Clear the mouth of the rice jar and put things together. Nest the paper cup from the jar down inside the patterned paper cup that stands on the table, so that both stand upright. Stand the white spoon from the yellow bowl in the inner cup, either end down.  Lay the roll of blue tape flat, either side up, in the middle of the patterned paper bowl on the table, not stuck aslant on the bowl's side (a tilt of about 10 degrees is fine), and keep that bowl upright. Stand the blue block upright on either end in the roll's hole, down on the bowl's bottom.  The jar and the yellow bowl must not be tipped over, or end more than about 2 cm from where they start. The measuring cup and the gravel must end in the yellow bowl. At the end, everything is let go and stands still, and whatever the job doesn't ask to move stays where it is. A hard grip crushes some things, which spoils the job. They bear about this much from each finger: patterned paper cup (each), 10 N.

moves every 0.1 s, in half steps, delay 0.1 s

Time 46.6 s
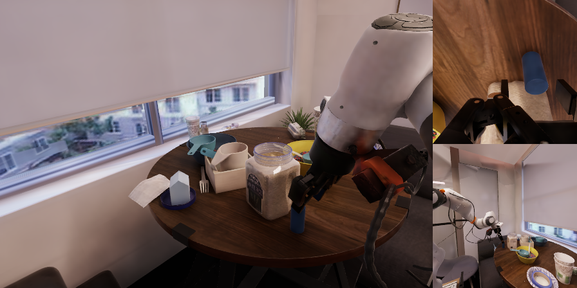C522 R537581359482593532416503445056e654481299

R477540505499498508500
R480532502500498506500
R484524499500500506500
R486518498498500506500
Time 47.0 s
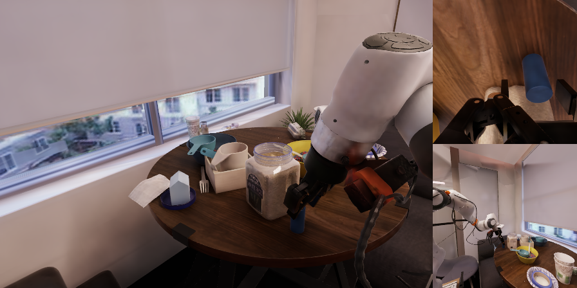C522 R536585361482593532417503445056e651482302

R487516496498500506500
R487514496498500506500
R487514496498500506500
R489514496
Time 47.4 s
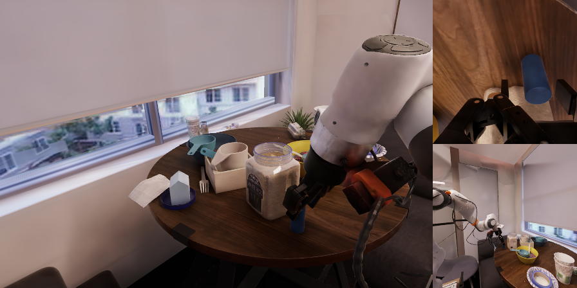C522 R535586361481593532416502445056e651482302

R494512498499498504460
R496506499499500502460
R499502502500500500460
R501498503500500500460
